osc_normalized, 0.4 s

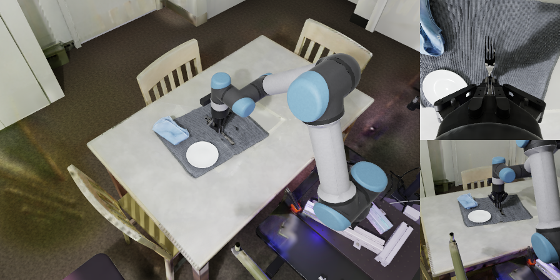R 598 99 46, -1 0 -100, -7 -100 0, 8. Camera -32 759 1162, 44 -42 -80, -69 -72 0

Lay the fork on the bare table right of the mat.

[0.000, 0.002, 0.003, 0.000, 0.000, 0.000, 1.00]
